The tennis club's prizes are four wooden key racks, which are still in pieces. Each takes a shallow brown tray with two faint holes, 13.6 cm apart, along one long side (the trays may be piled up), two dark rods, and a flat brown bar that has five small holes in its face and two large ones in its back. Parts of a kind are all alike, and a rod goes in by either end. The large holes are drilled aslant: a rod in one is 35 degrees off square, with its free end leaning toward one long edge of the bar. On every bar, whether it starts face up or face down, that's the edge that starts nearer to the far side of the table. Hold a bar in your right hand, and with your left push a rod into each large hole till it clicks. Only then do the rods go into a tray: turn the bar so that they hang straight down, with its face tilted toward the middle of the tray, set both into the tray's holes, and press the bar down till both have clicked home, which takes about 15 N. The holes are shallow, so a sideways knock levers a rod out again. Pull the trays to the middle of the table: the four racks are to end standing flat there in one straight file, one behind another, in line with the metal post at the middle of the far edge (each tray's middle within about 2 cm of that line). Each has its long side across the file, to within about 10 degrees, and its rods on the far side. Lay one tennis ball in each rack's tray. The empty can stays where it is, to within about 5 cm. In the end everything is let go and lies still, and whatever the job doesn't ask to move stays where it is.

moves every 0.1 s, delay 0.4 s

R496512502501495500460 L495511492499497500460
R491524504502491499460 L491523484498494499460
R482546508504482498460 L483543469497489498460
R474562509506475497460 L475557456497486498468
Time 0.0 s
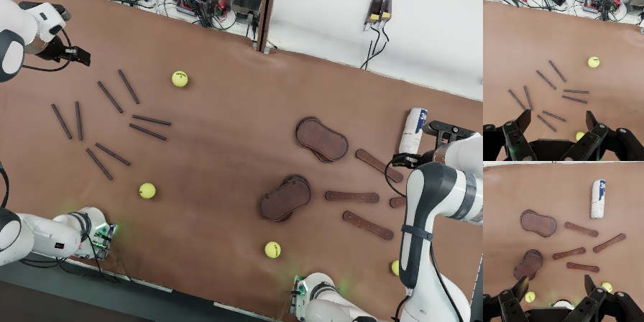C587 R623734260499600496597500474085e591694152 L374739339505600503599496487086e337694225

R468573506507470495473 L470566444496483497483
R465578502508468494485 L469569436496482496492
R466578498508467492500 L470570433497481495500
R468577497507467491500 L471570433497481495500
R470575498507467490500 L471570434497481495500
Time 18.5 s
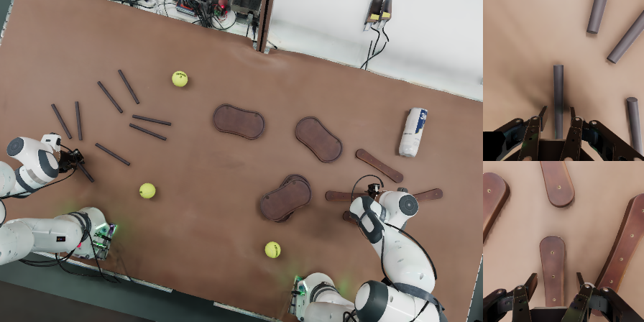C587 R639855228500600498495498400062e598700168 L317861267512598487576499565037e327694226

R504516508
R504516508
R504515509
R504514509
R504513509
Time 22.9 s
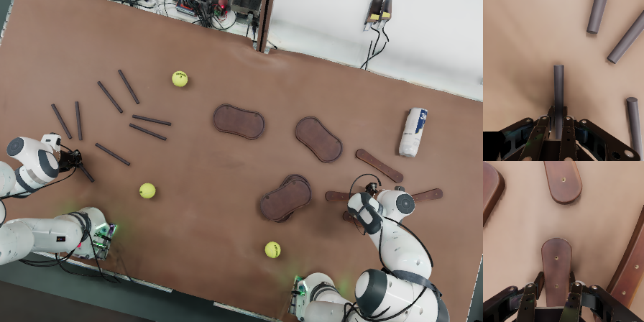C587 R640861230500600499495499400041e599704173 L317861267512598487576500565014e327694225

R445426525501484507490 L561427519508523494490
R435435528502480508490 L575434512508528494490
R431445531502477508490 L582443507508531494490
R429454533503475508490 L584450505507534494490
R428459536503475510490 L584454505507535493490
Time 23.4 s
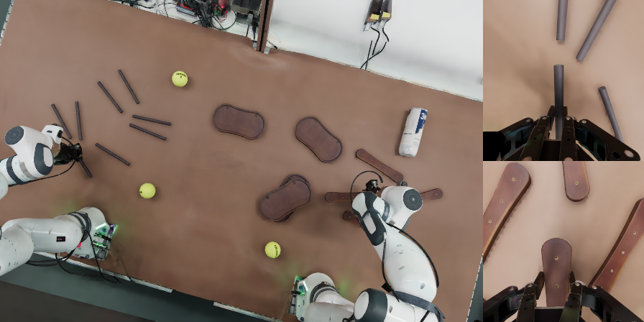C587 R633845234495600498506498400040e595698163 L324848274511598485584499554014e327691212

R427460538504475511490 L585455506506535493490
R427460539505475511490 L586454506506535492490
R427459540506475511490 L587454506505535492490
R426458540506475512490 L587453505505535492490
R426457540506476512490 L587454505505535493490
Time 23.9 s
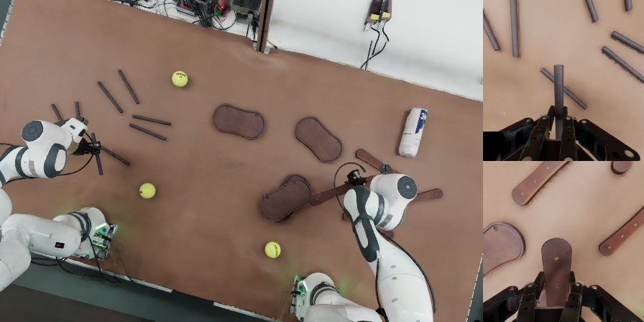C587 R607823244484599497536503407040e590693150 L352829279509599491598492517014e326691193

R426458541507476512490 L587455505504535494490
R426460543508477512490 L587457505503535494490
R426463544508477512490 L588460507502535495490
R426466546508477512490 L589461508502535496490
R425468548508477512490 L589462508502535496490
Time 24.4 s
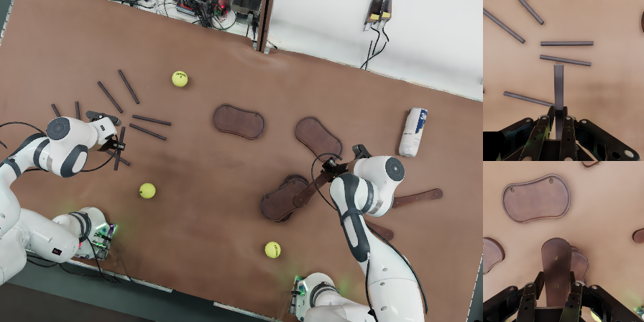C587 R580806255470595495564516424040e587693150 L382814283511599497595489472014e325692193

R425469550509477512490 L589462509502536497490
R424468550509478512490 L588462509503536498490
R423468551510478513490 L587461510504536499490
R423467551511478513490 L586461511505536499490
R423467551511479513490 L582463512505534500490
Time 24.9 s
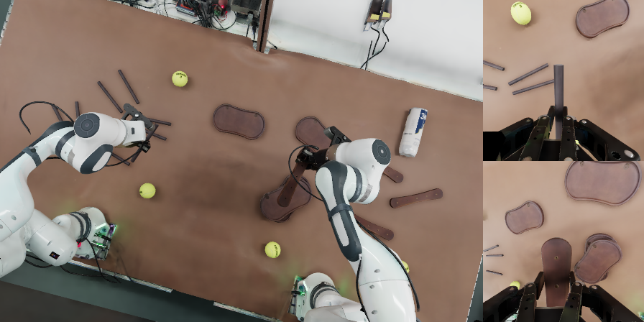C587 R553788266458591495580534451040e584694154 L413798286514599500574490433014e330691201

R423467551512479513490 L579464512504532501490
R427470549511481513490 L574467511504528501490
R432473547510483513490 L571469511503525501490
R444480542508487511490 L565473509502520501490
R454486537506490509490 L561475508502516502490
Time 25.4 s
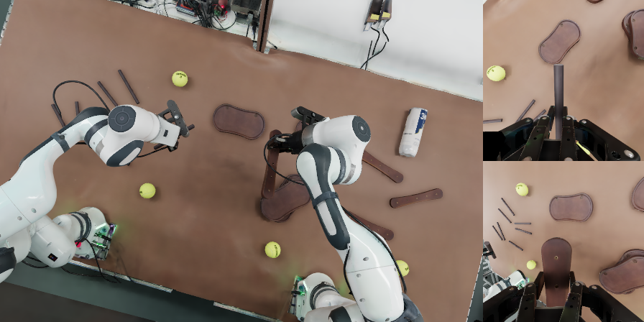C587 R526772279447585494584551482040e580698165 L443784289517599502539495408014e342692212

R470495529504494507490 L549480507501511501490
R481500523501497505490 L540484505500508501490
R489504518500500504490 L525489503499506501490
R492505515499501504490 L514492501499504501490
R492506513499501504490 L507493500499504501490
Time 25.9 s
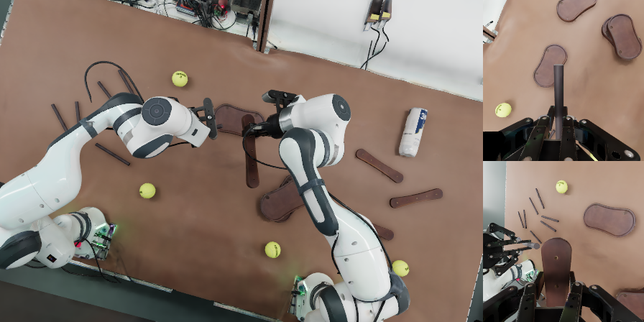C587 R505761289440580492579561507040e576705177 L467774293517599503516500401014e355697223

R493506512499501504490 L503494498500503501490
R494506512499501503490 L502494497500503501490
R496505510 L501495496500503501490
R497502507 L501495497500503501490
R499499503 L501497498
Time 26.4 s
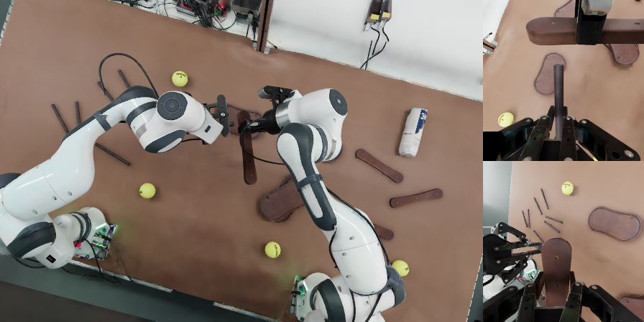C587 R503760291438578492578562509041e575707180 L474772295517599502513500401014e362701228

R500497500
R500497498
R500498498 L501502501
R500499497
R501500497
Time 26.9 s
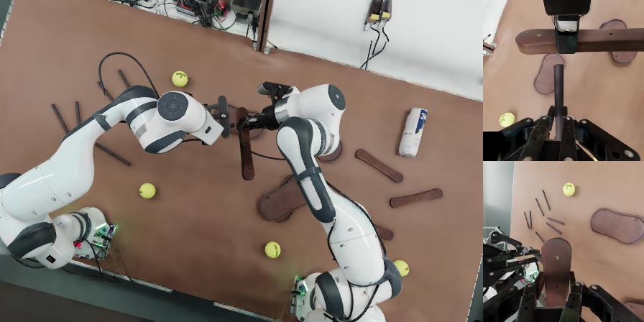C587 R502762294436577491576564508041e575710184 L474770294516599502510500401014e362701228

R501500497
R501500497
R501500497
R501500497
R501500497
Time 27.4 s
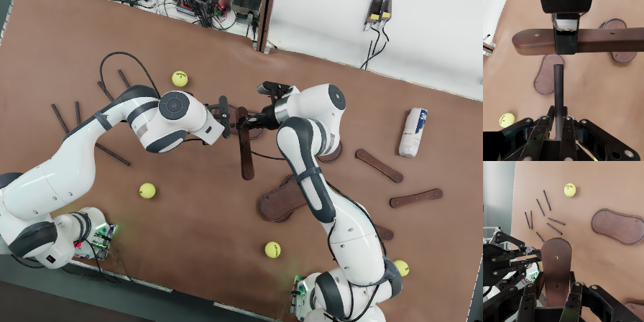C587 R501762294436577491576564509041e575710184 L475771294516599502510500400014e362701229

R501501498
R501502498
R501502499
hold
hold
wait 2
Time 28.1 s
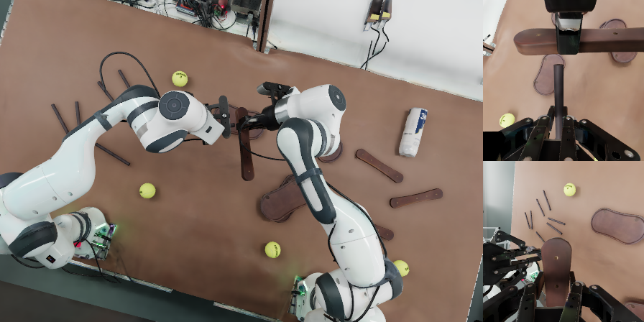C587 R501761294436577492576564508040e575710183 L475771294516599502510500401014e362701229

L504498499499501502490
L508497499498502503490
L513496500498501503490
L517497502
L519499504
L518500504
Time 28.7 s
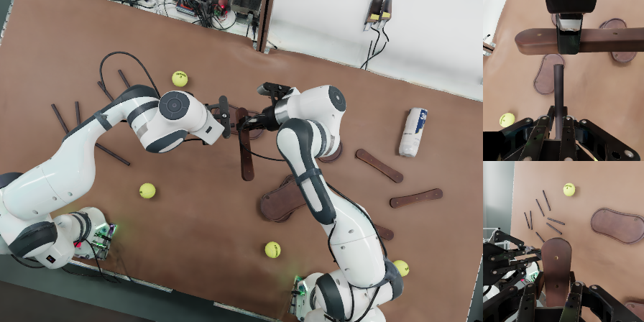C587 R501762293436577492576564508040e575709183 L475771294515599502510500400014e363702229

L516500503
L514499502
L510498501
L506497501
L502494500
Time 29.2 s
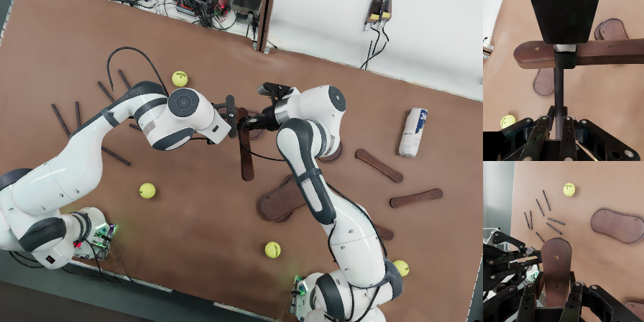C587 R501762293436577492576564508040e575709183 L479769294513599500507499400014e367704231

L498492500
L498491499
L498490499
R500502500 L499491499
R500502501 L501492499
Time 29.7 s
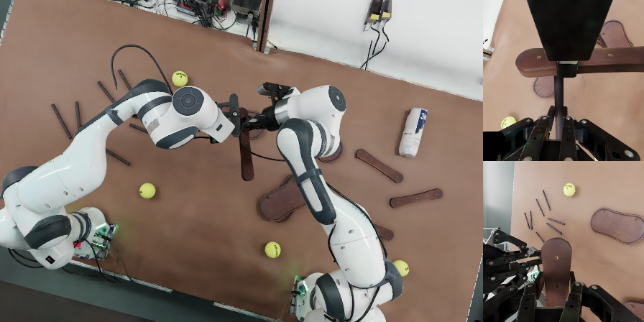C587 R502761293436577492576564508040e575709183 L481768295513599500507499400014e369706233

R501503501 L504494500
R501503501 L507495500
R501503501 L508495500
R501503501 L508497500
R500503501 L509499500
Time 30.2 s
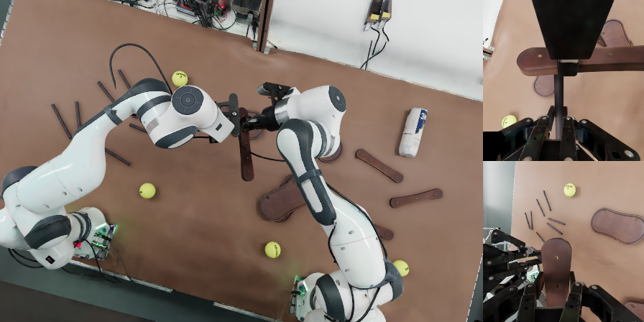C587 R501761293436577492576564508040e575709183 L480767295512599500507499400014e369706233

R500503500 L508499499
R499502500 L507499499
L506498499
L506497499
L506497499
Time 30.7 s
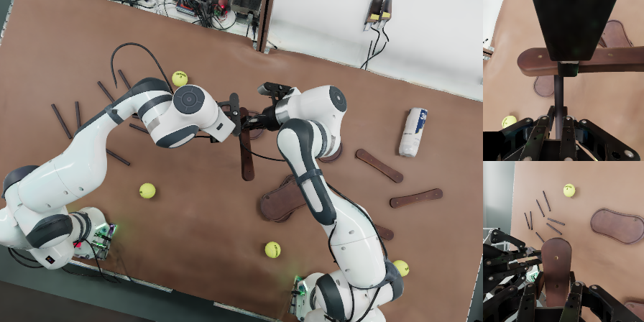C587 R502761294436577492576564508040e575709183 L481768295512599500507499400014e370707233

L505497500
L503498500
L502499500
hold
hold
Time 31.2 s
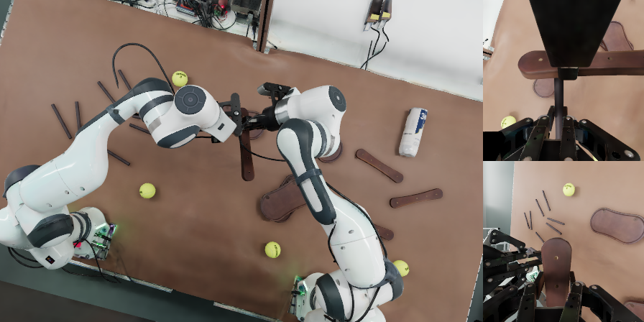C587 R502762293437577492576564508040e575709183 L482768295512599500508499400014e370707233

hold
R489500497500499501490 L511496500501501497490
R480500494499498502490 L521493500501501494490
R479501494499498502490 L522492500501501494490
R480501494499498502490 L520493500501500494490
R480501494499499503490 L520493500501500494490
R480501494499499503490 L520493500501500494490
R480501494499499503490 L520493500501500494490
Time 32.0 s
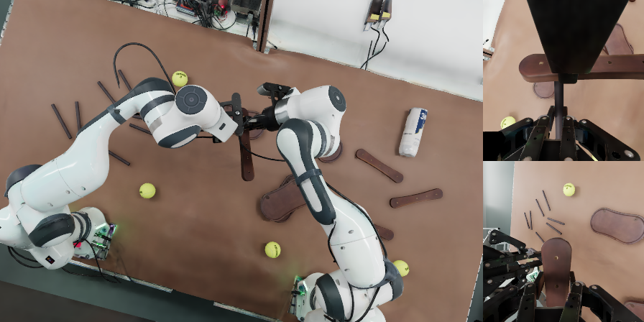C587 R502762293437577492577564508040e575709183 L483767295513599500509499400014e371708234

R480501494499499503490 L520493500501501494490
R480501494499499503490 L520493500501501494490
R487500496499499502490 L512496500501501496490
R493500498500500501490 L506498500500501498490
R498500500 L502499500500500499490
R498500500
L498500500500501500490
R499500500 L495501499
R500500500 L492501499500501501490
L491502499
L494501499
L496500499
L498500500
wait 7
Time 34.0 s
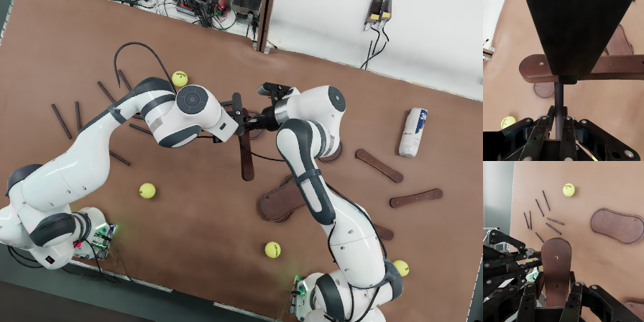C587 R502762293437577492577564508040e575709183 L483767295512599500509499400014e371708234

hold
hold
hold
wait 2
R493499498 L510497500500500499490
R486500496499499501490 L521494500501500496490
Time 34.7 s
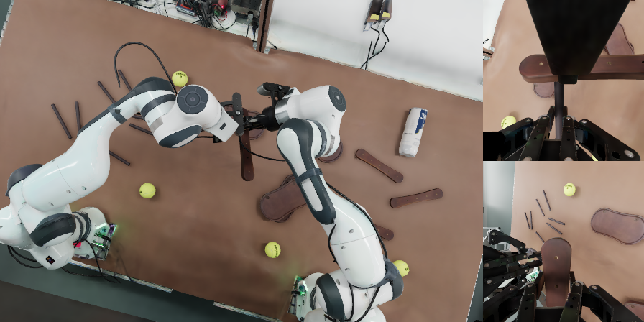C587 R501762293436577492576564508040e575709183 L483767295512599500509499400014e371708234

R487500496 L521495500501500496490
R487500495 L521495499500500496490
R486500495 L520495498500500495490
R485500494 L519495498500500495490
R484501494499499501514 L519496498500500495490
R483502494499499501505 L519496498500500495490
R479505491499499501506 L517496498500500496490
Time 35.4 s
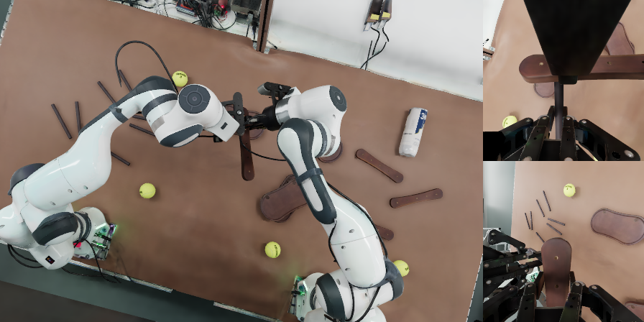C587 R502762294436576492576564508040e575709183 L483767295511599500508499400014e372709235

R476508488500500502500 L514497498500500497490
R481507479 L505503500
R486504469500500503500 L499508501499499501490
R493500455 L498508502
R497497441 L498506503
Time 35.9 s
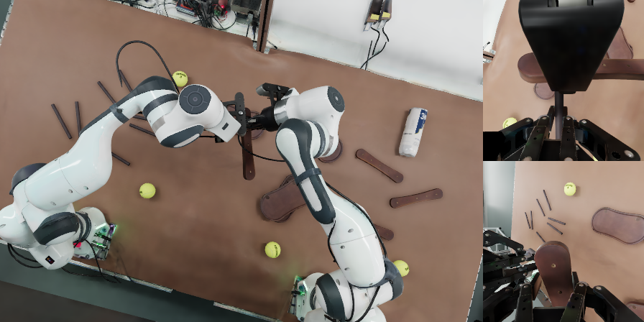C587 R500763293436576492576565508048e575709182 L485765295512599500508500400014e373709235

R502492435499499502500 L497505504
R507488434 L497505504
R510487442 L497506504
R512488450 L497506504
R509489464 L496506504
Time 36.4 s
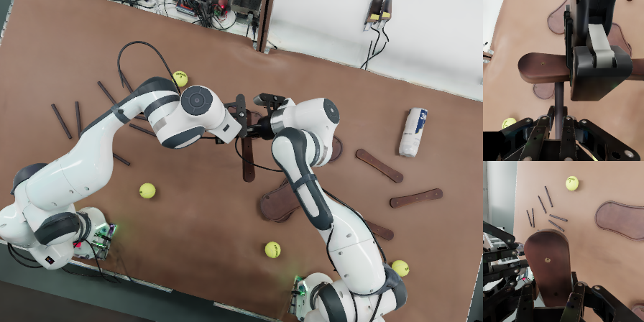C587 R498767286433574491574567508046e576705176 L485766294511599500507499400014e373710235

R507491475 L496506504
R504492484 L496506503
R502493490 L496504501
R501494493500501501460 L497502499
R502494494501501501460 L498499498
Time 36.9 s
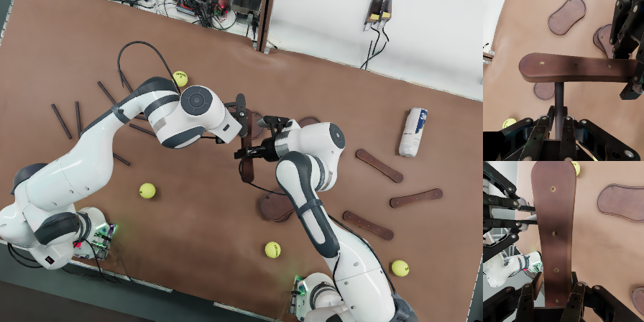C587 R500765270433574491573568508046e578697162 L485766294512599500507499400014e373710235

R502494494501500501460 L499498497
R501493494501500501460 L499497497
R501493494500500501460 L499497497
R501493494500500500460 L499498497
R501494494 L499498497
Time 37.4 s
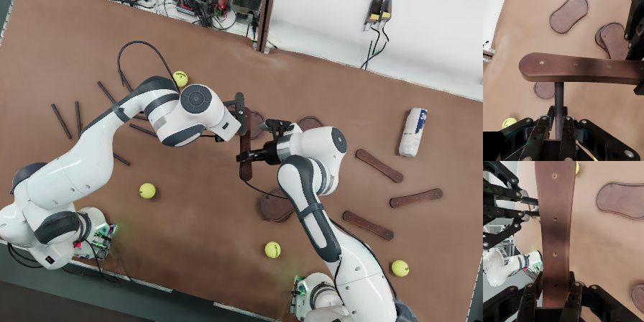C587 R501766268433573491573568507040e578696160 L484768296512599500508499400014e373710235

R502495494 L499499497
R502496495 L499500498
R501497496
R501498498 L499502501
L499503502
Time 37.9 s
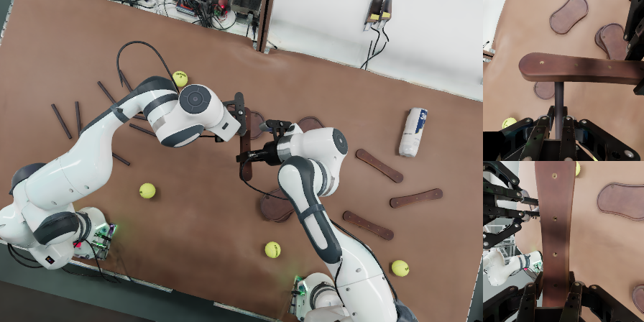C587 R501765268432573492573568508040e578696159 L484767295512599500508499400014e373709235

L499503502
L499502502
L499502503
L499502503
L499501503
L500501503
L500501503
L500501503
L500501503
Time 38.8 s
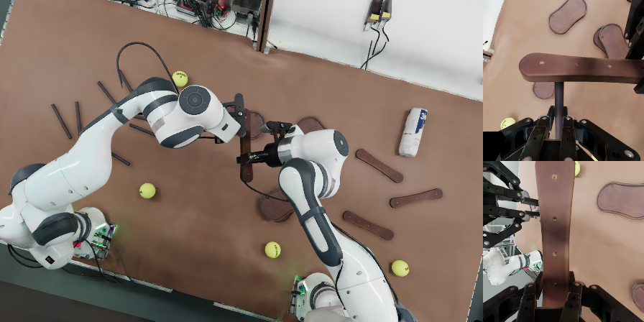C587 R502764267432573492573568507040e578695158 L484767294512599500508499400014e372709234

L500501503
L500501503
L500501503
L500501503
L500501503
L500501503500500501532
L500501503500500501532
L500500503500500501532
R499501503 L502499500500500500521
R500502505 L505497496500501500509
R500503505 L506496495
R500504505 L505496495
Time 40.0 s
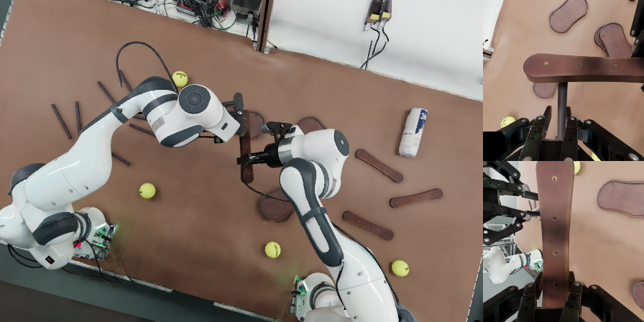C587 R502764266432573490573568507040e578695158 L484767295512599500509499400025e372709234

R500503505 L505498496
R500503505 L503499498
R499504504
R499504503
R499504502
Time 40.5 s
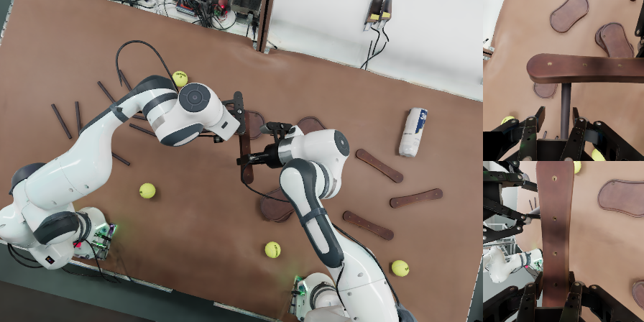C587 R502763265432573490572568507040e579695157 L484767295511599499509498400046e373710235

R499504501 L495492501
R500503501 L492483500
L482462500
L473444500
L457435502501501500491
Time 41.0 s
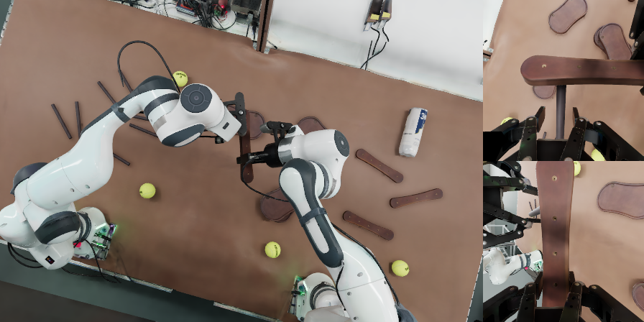C587 R502763266432573491573568507040e578695157 L484767295511599499508498400046e373710235

L445432505501502500491
L432464512501504501492
L424497517500506501500
R506499504 L421530518499507502500
R512499508500500498490 L421551515498507501500
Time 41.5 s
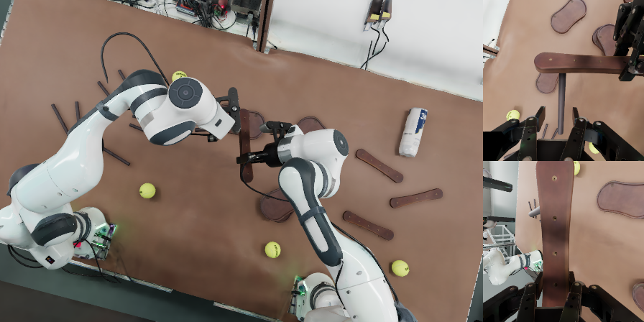C587 R501764266432573491573568507040e578695158 L478752295511599500509499400041e371708234

R521499515499499496490 L425562509498507500500
R527499520498499494490 L427566505498507499500
R525498518497498495490 L430568502498506499500
R520498515497498496490 L433568501498506498500
R512499509497499498490 L437569500498506498500
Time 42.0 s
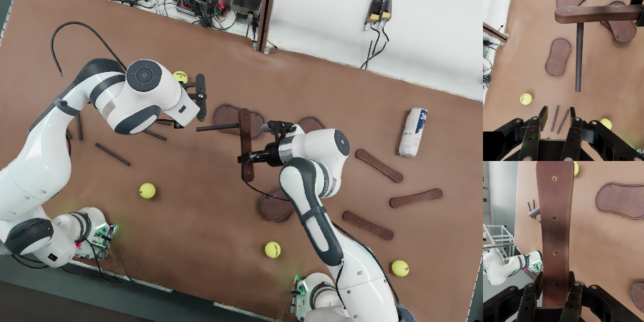C587 R503764268433574492574567507040e579696158 L453752305506600502503502400037e358700229

R505499504 L441570500499506497500
R502498500 L444572500499506497500
R501498498 L446573500499506497500
R501497498 L447573500499506498500
R501497498 L449573501499505498500
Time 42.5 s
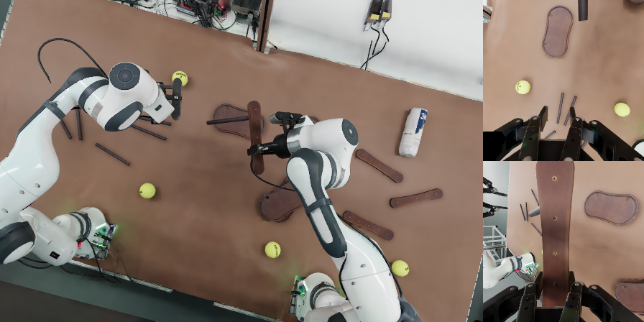C587 R511764274437578492577563508040e579697162 L431777311501600501495501400037e349695224

R501498499 L451575503499505498500
L454577505500505499500
L458579506500505499500
L461580506500505499500
L469573504500504500500
